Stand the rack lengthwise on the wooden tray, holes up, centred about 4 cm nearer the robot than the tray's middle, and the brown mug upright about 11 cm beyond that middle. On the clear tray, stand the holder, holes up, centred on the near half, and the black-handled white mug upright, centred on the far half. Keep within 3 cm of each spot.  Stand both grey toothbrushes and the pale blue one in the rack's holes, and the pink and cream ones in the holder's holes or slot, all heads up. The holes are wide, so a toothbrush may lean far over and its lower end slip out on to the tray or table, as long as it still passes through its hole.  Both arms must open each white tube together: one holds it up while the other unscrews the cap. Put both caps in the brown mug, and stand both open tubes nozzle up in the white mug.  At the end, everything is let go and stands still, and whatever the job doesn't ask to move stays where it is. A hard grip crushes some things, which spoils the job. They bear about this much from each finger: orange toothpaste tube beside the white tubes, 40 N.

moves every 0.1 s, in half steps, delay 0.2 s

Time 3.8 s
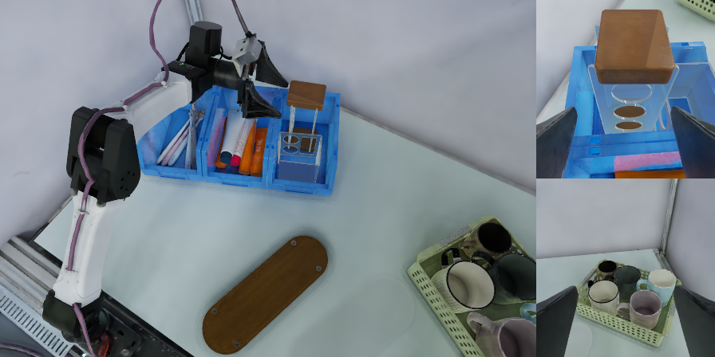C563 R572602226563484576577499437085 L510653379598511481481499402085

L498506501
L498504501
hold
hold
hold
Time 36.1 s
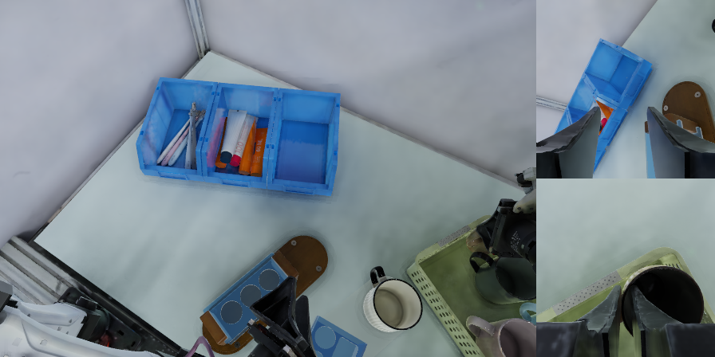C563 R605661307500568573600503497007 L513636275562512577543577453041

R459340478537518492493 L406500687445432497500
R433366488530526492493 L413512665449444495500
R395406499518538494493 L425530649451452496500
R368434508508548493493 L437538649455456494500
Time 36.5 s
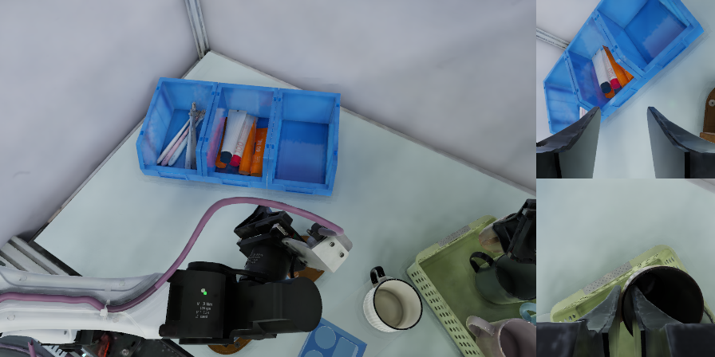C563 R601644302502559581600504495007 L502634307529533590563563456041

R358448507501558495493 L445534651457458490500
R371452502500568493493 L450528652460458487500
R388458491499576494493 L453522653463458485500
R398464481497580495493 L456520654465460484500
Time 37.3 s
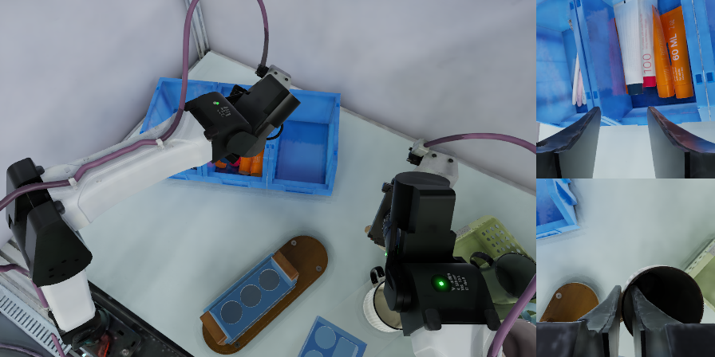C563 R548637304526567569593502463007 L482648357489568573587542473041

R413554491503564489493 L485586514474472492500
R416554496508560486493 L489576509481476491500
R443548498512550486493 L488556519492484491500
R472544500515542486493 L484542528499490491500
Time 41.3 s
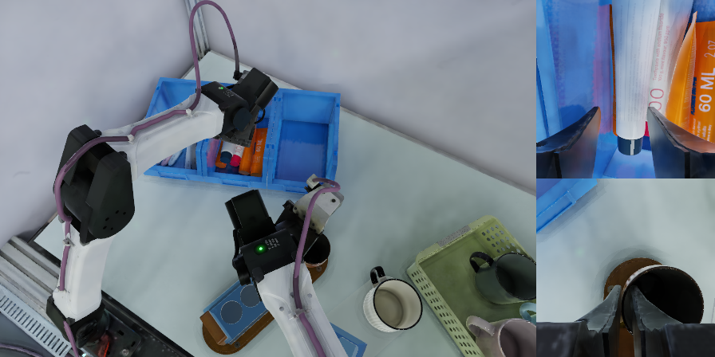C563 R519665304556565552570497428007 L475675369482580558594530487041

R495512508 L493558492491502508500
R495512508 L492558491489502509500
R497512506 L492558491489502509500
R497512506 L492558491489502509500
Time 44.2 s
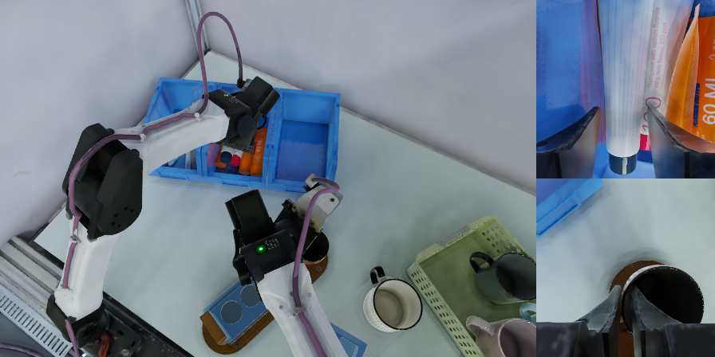C563 R518665305555564553570499429008 L475682369481581556594532485036

R501494497 L495500499499500503473
R501480497 L495500499499500503474
R501478497 L497500499499500503474
R501480497
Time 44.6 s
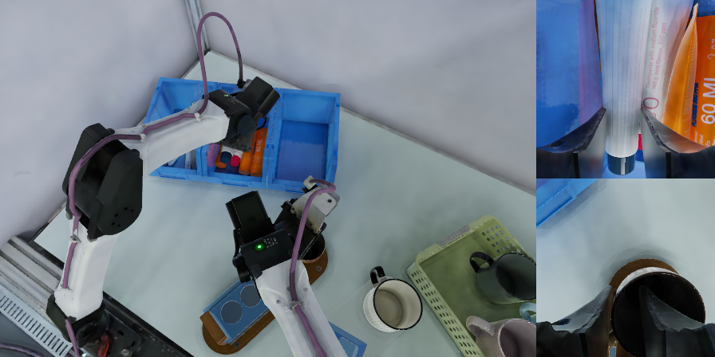C563 R518669305555565552570497429023 L475682369482581556594531485027

R501442497512500505500 L500480496503500498490
R501404497521500508500 L502460492509500495490
R489376493528500521500 L508426490515498489490
R474366487534500531500 L516392491520498483490
R442390476537500555500 L519358489521498481490
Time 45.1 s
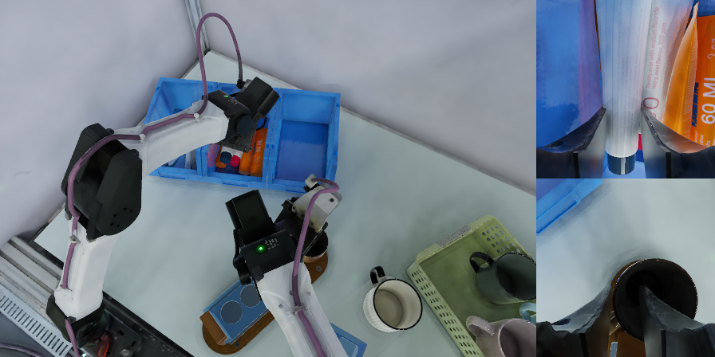C563 R518661305553564556570503429023 L475682369482581556594531485027

R414418467535500575500 L527328495526496473490
R386438465536500593523 L528306481516486468490
R363438469540498604523 L526294466504478463490
R351432471544498611517 L516310433494466450490
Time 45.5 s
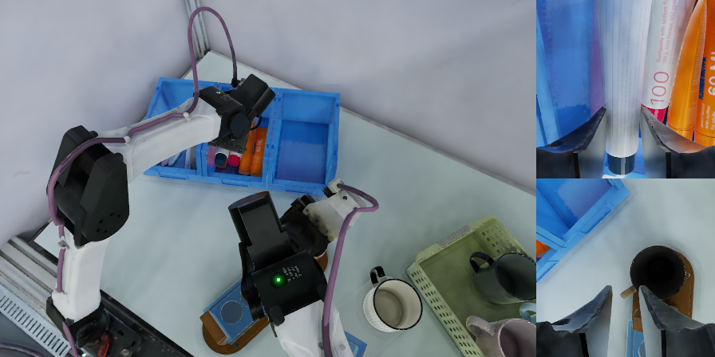C563 R514646301540565564566529430027 L473675364482583553594530485027

R350422477547498616500 L499342396488460440490
R353416487549498615500 L479386357483454427490
R360414494550498612500 L476404345485448416490
R380426513544500599500 L481412349492444407490
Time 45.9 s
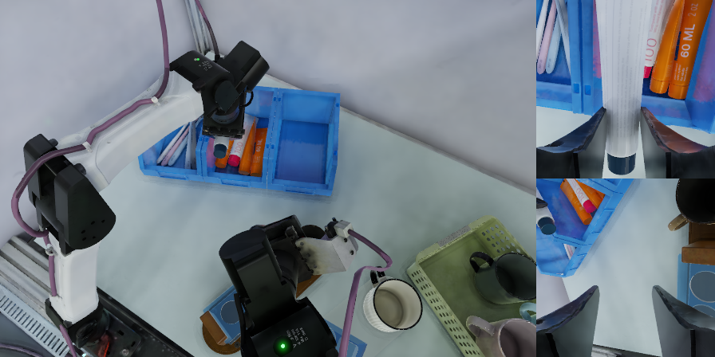C563 R497641293509565575543565438047 L473656355490589545599513498027

R397438526540500588500 L495412369498440402490
R423456547534500570500 L517420402505446409490
R442478559531500556500 L529428427508454419490
R457490549522498538500 L541436471513470439490
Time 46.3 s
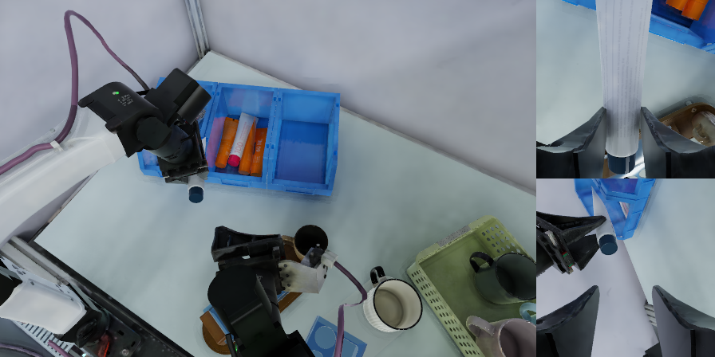C563 R483637292486551585511586450047 L463651326507594532596484525027

R469494530515496526500 L543446502516482456490
R480484517513496518500 L544448523517490467490
R485474511513498513500 L540452528519494473490
R489484509509498511500 L536452525519498477490
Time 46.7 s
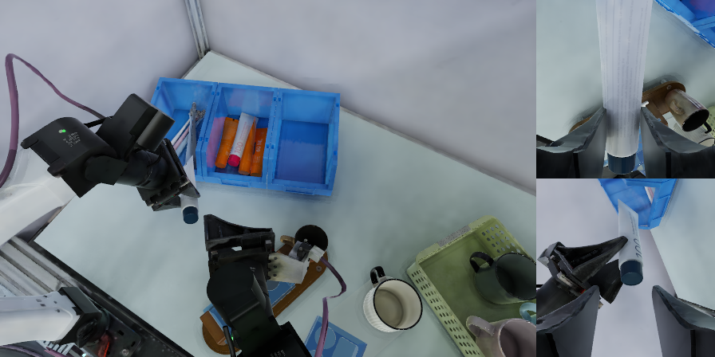C563 R477638297479542588498590456047 L462648316520592533585467541027

R491490508507498508500 L533452525518500480490
R492494507506498506500 L528454523518500483490
R496500505 L523458519516500484490
R498506504 L518464515513500487490
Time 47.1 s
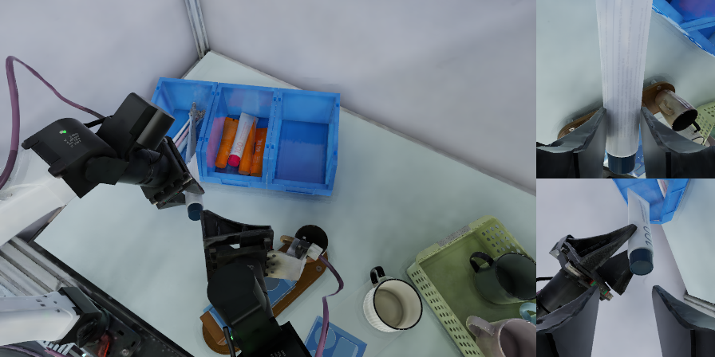C563 R476635298476538589494591460047 L464647318523591535583463542027

R499506503 L513472511509502492490
L509484507505502497490
L505496501
L501506497
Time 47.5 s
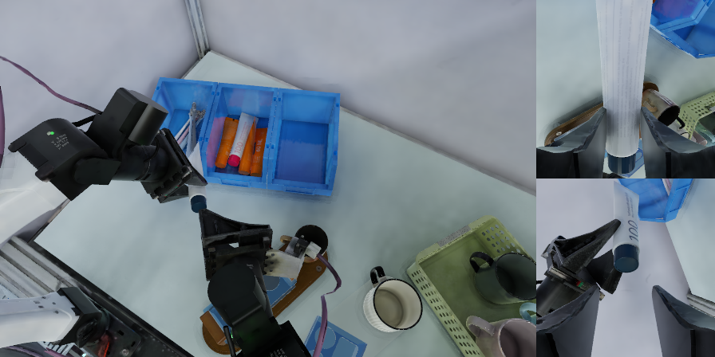C563 R476635299475536590493592461047 L466643320529587541580455540027

L498508497
L497508499
L497508499
R494500513497506499500 L497508499
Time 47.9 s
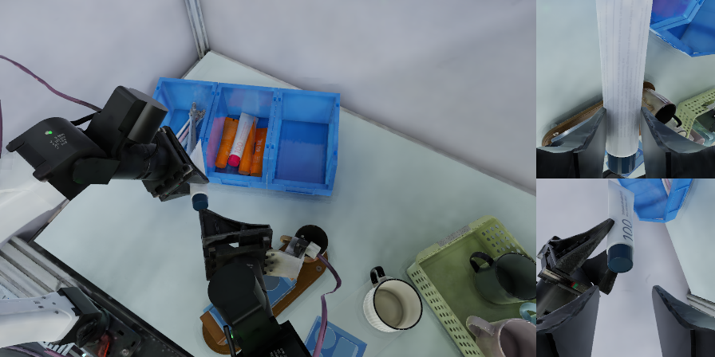C563 R476635299476537590493592461047 L467642320530586541580454539027

R486500527497510499500 L497508499
R482502541497510499500 L497508499
R485504546499510498500 L497506499
R494506541499508498500 L496506498
R494506534499506498500 L496504498
R497498523 L496504498
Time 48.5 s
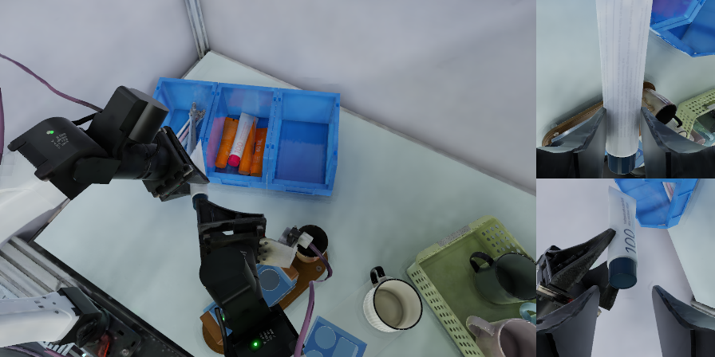C563 R473637304478538590492591460047 L467642320529586541580454539027

R502490515 L496502498
R505486509 L498502497
R506486506 L498502497
R505488504
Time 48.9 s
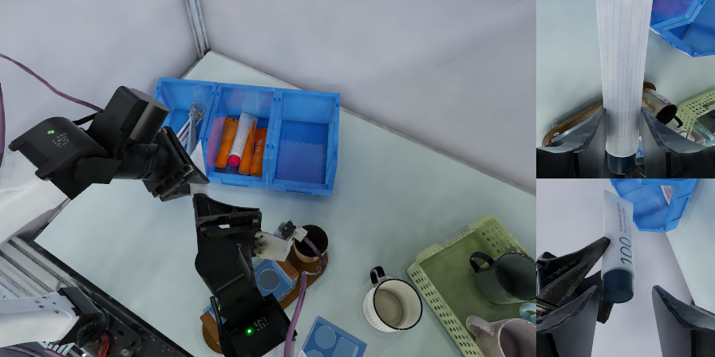C563 R472639307478538590492591459047 L467642320529587541580455539027

R505488504
R504494502
R504496502
hold
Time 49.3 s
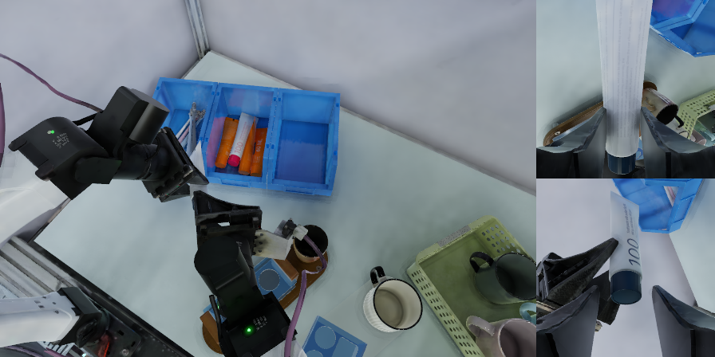C563 R472638308479538590491591460047 L467642320529587540580455539027

hold
hold
hold
hold
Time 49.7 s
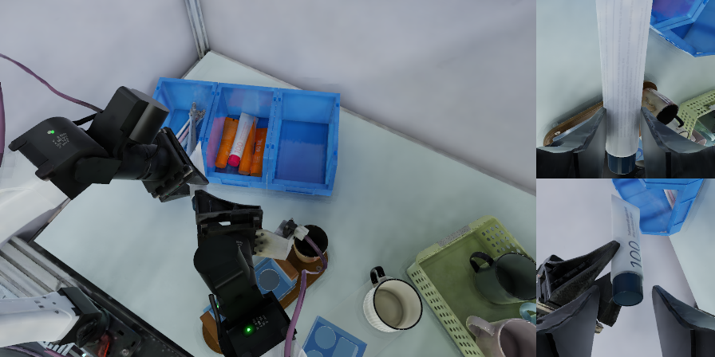C563 R473638308480538590492591460047 L467642320529587540580455539027

R499498498503500501460
R499498498503500501460
R499498498503500501465
R498496501503500501474
R500496500503500501474
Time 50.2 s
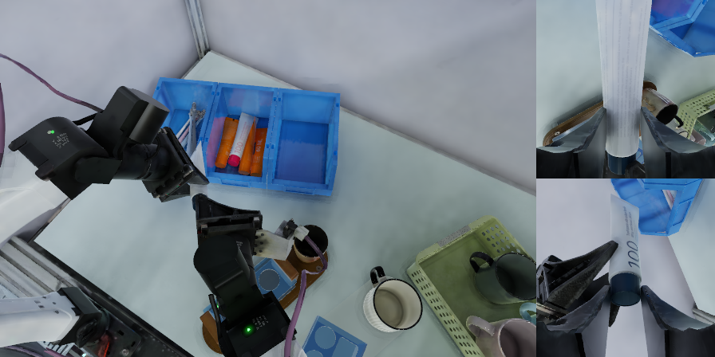C563 R473638308480539590492591459026 L467642320529587540580455539027

R500498500503500501474
R498496501509486464490
R498494501519472429490
R498492501524460395490
R498494501528452377490
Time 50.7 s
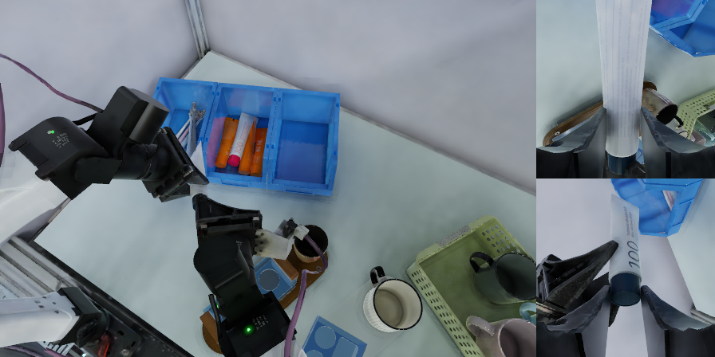C563 R473638308480538590497592461026 L467642320529587540580455539027

R497494499529448367490
R496496500529446364490
R496498500528446363490
R500498500529448360490
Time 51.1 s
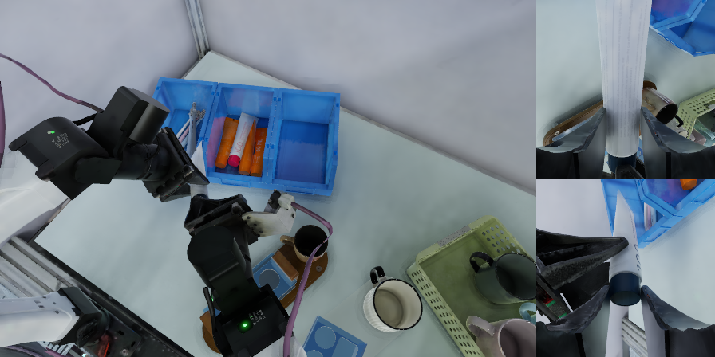C563 R472636308481537591551583477026 L467642320529587540580455539027

R503500501529450360490
R502502499529450360490
R504504500528450358490
R505506501528450358490
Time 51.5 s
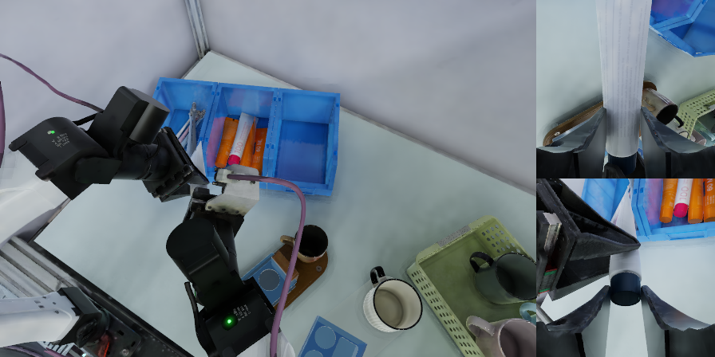C563 R471635308481536591592538504026 L467642320529587541580455539027

R506508503530450357490
R508508505530450357490
R509506499526454371490
R510506494522460383490
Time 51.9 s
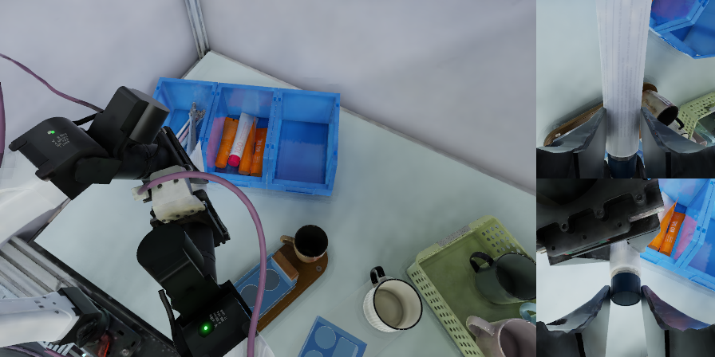C563 R469635307480535592592476529026 L467642320528587541580455539027

R513498479515472415490
R517490462511482440490
R541490451496498470490 L498502504
R563490442484510489490 L499500505
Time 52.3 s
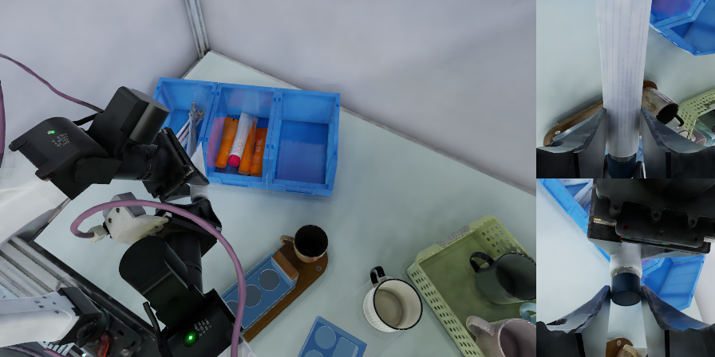C563 R468635306479535591562433540026 L467642319529587540580455539027

R602510456459530510490 L498498508
R627532472439546527490 L500498507
R647552486422556537490 L500498507
R647562486413560546490 L500498507
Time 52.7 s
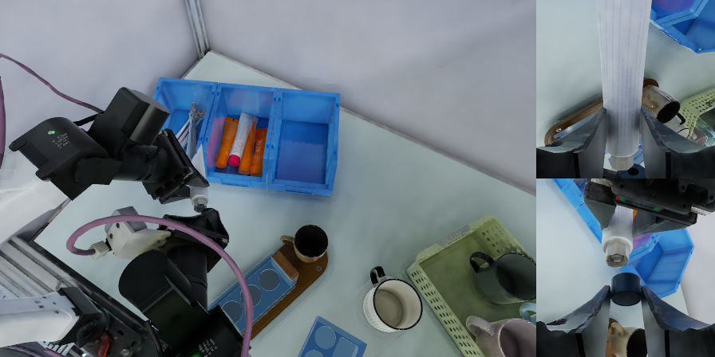C563 R475634300485541590561432541026 L467643319530587539581455539027

R634586475406556549490 L500498507
R620614460398554551490 L500500507
R609620448398548548490 L500498507
R599610440403546548490 L500498504
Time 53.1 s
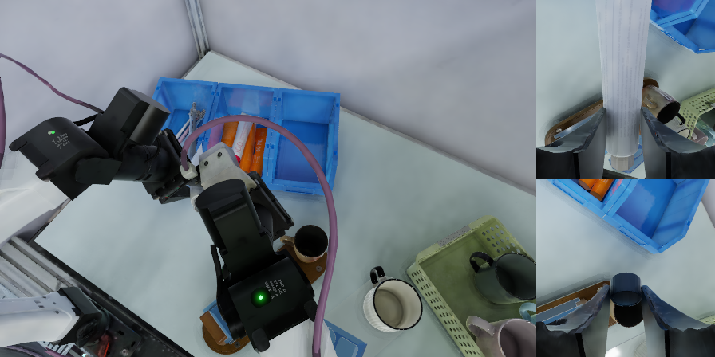C563 R501634307500564577586460533026 L467643319529587539581456539027

R571600431421534539490
R543590431439522534490
R509586432456510524490
R486580448469502518490
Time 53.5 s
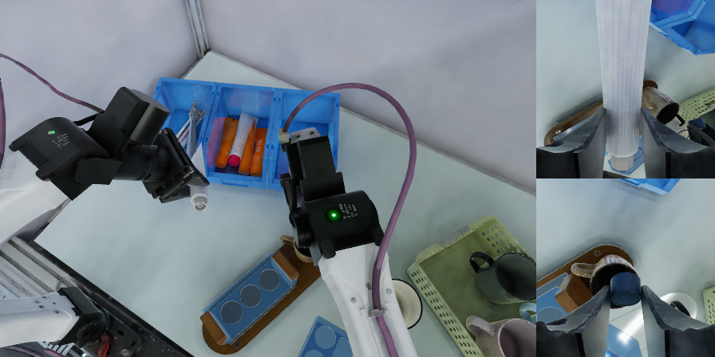C563 R521648307502586550598487518026 L467642319529587540581455539027

R477558460479498512490
R479528475488498512490
R480506486494498510490
R482502485494498510490
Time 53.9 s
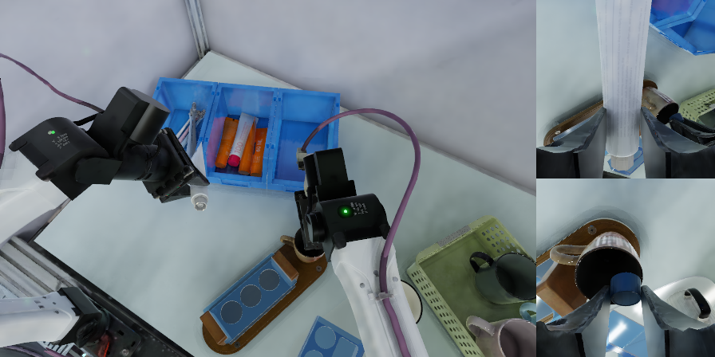C563 R523659301500593538599494515026 L467642320529587540580455539027

R483502482493498509490
R484502481493498509490
R486502480492498507490
R490500483493498504490
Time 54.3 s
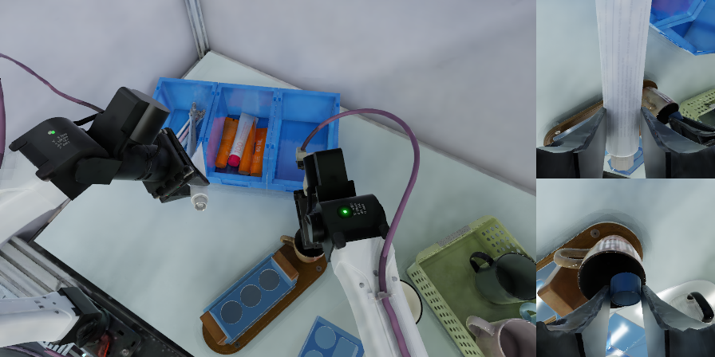C563 R523659302498592538599496515026 L467642320529587540580455539027

R494498485
R496496489
R499496491
R501496495
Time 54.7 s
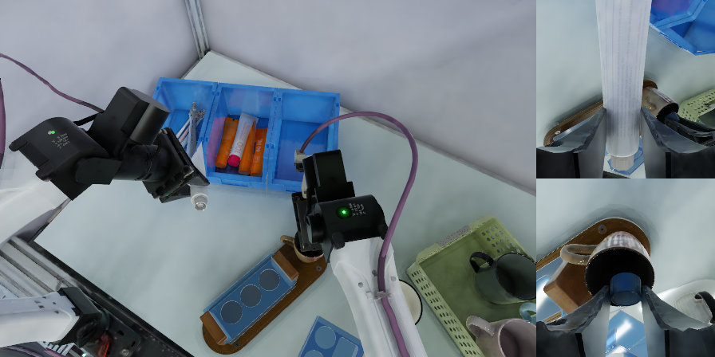C563 R521660300495593536599499516026 L467642320529587540580455539027

R502494499
R503494501
R502494503
R502494503
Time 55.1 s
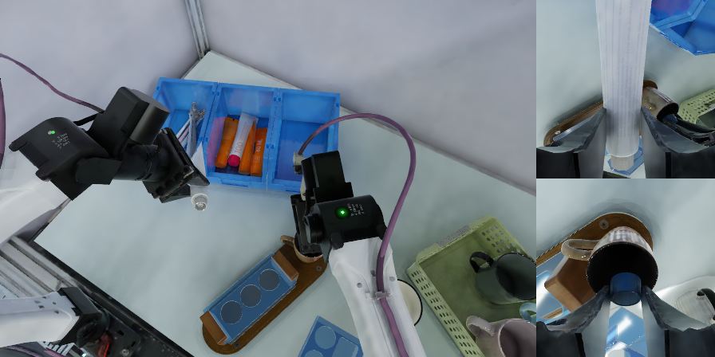C563 R521660299495594534599499516026 L467642320529587540580455539027

R502494503
R502494503
R502494503
R502494503
R502494503
R500496504
R499498503
R499498503
hold
R496508509
R491518517
R490530518
R490542518
R490556515
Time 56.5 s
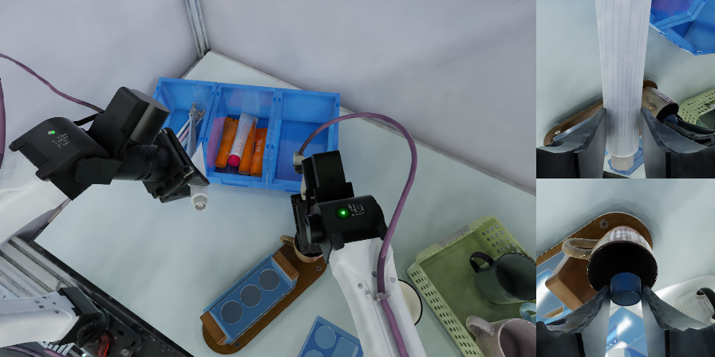C563 R521659300495593535599499517026 L467642320529587540580455539027

R493568509
R497572502
R497570502
R496556505
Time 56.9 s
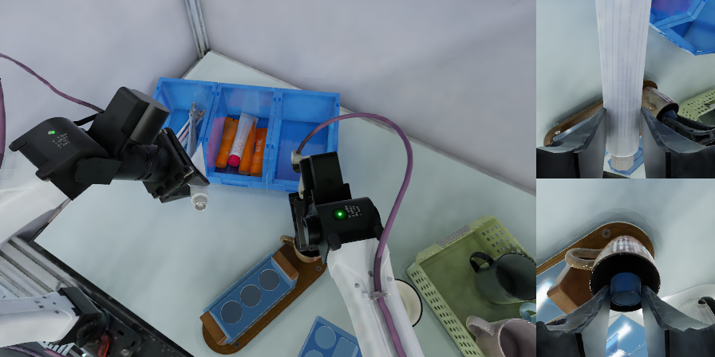C563 R520662301494593537599499517026 L467642320529587540580455539027

R496546505
R498540504496502500514
R497542499495502499506
R497542499495502499506
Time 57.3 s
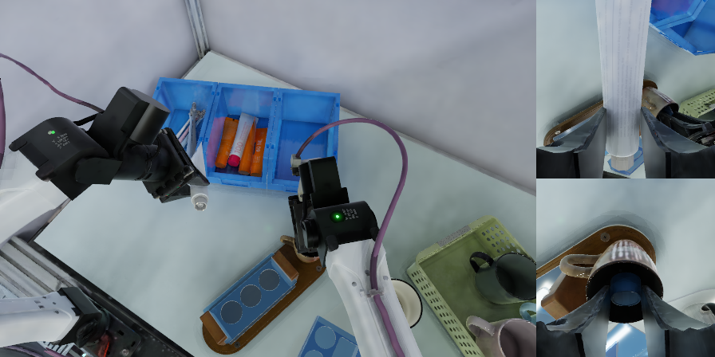C563 R520664302494592538599499517026 L467642320529587540580455539027

R498542497493502500500
R499536498493502500500
R500530500
R499524498
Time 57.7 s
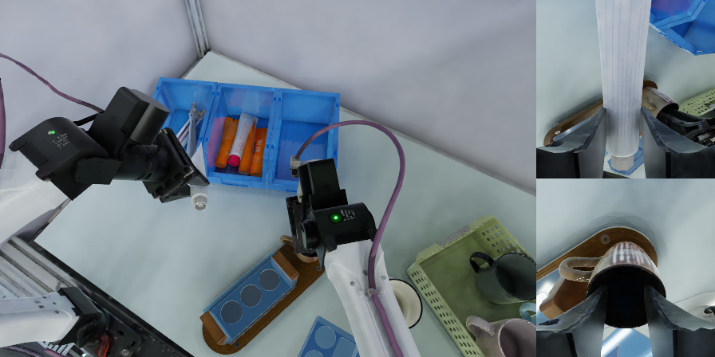C563 R520666302494592538599499517032 L467642320529587540580455539027

R501490497
R500456496
R501422490520500502500
R501394486543500507500
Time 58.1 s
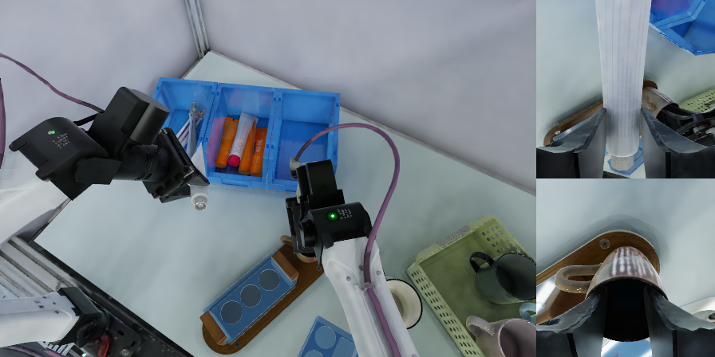C563 R519668302495593536599500516032 L467642320529587540580455539027

R470378476560498511500
R435346492580498513500
R385336517586496517500
R354356521581496515500
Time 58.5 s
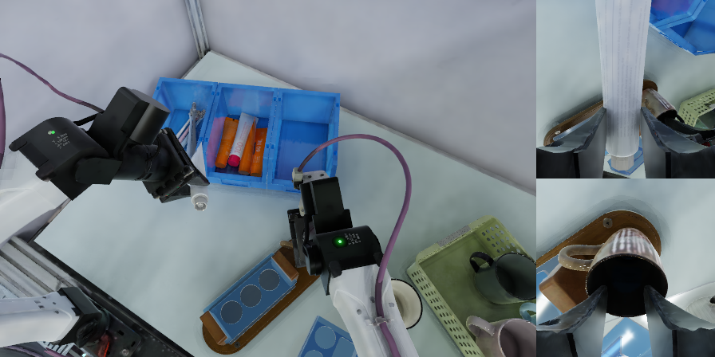C563 R518662296493589545599500516032 L467642320529587540580455539027

R346374518574500515516
R351386515569504515516
R368386517566506517511
R383378522567508519500
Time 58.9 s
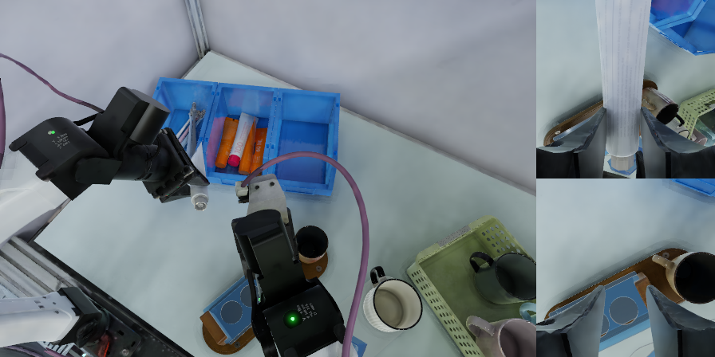C563 R494646294483568571597499525042 L467642320529587540580455539027

R422400546557512518500
R454432564544514516500
R483466577529514511500
R496488584520512507500
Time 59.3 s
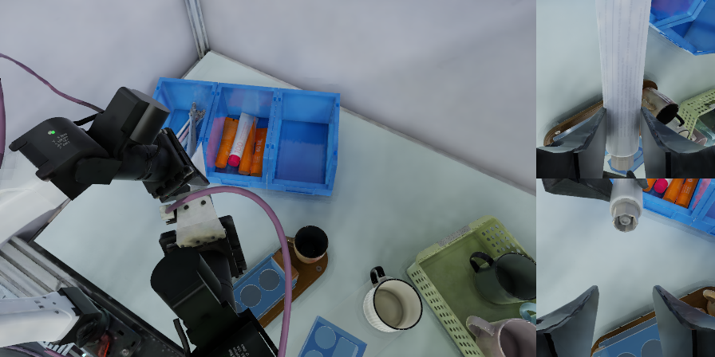C563 R471636294476545586596499527048 L467642320529587540580455539027

R499480577517508506500
R500464572518506508500
R501450553518504508500
R501448537517502506500
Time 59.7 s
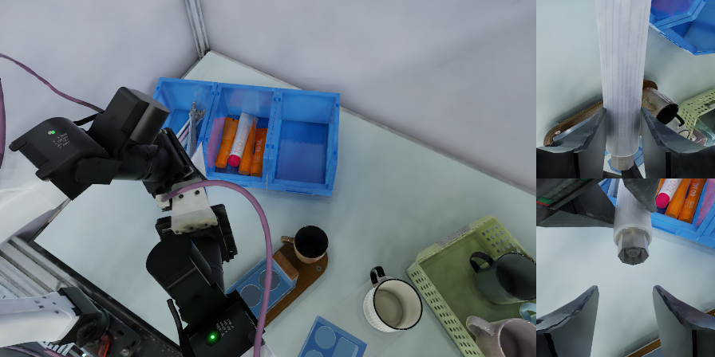C563 R470642302479544587597498524048 L467642320529587540580455539027

R503450524514502504500
R503452521514502504500
R505454520513502502500
R506458518511502503500
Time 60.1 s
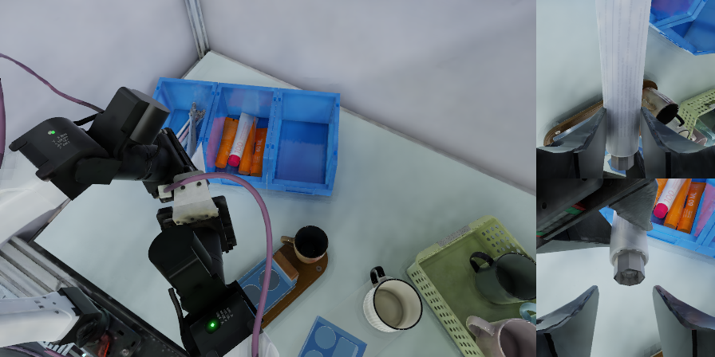C563 R470641305479542589597500523048 L467642320529587540580455539027

R506464518510502501500
R507474512507502500500
R506488506
R504496502
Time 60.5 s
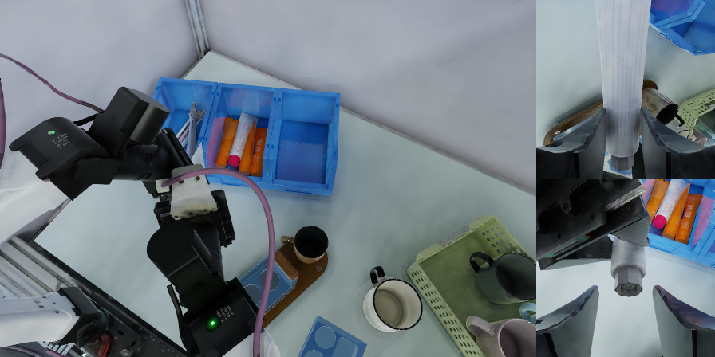C563 R469637307479538590597500523048 L467642320529587540580455539027

hold
hold
R502500499500500500460
R502500499500500500460
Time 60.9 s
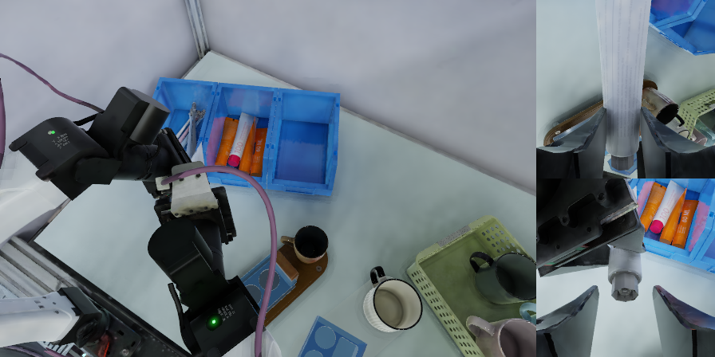C563 R470636308479537591597499522048 L467642320529587540580455539027

R502500499500500500465
R502500499500500500478
R502500499500500500478
R502500499500500500478
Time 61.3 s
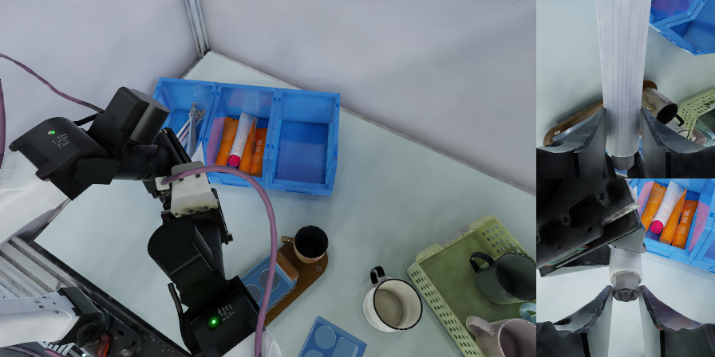C563 R470636308479537591597499523022 L467642320530587540580455539027

L500502500500500500519
L500502500500500500519
L500502500500500500518
L498504501
L499504503
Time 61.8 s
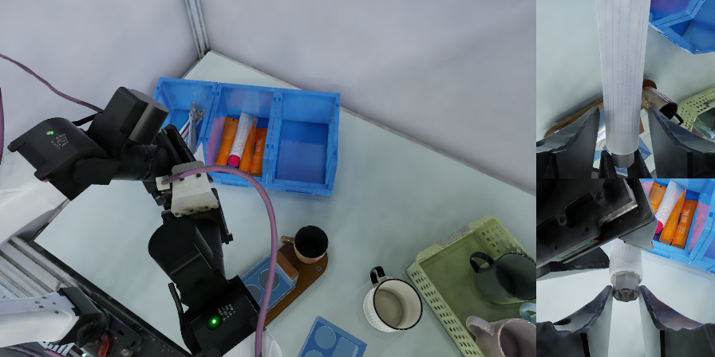C563 R470636308479537591597499522022 L467642319530587540580454538044

L498504501
hold
L492482491
L483458480
R531498475 L479438475
R565494448497502499490 L476420475501502502500
R595482428496502500490 L493438520503512512500
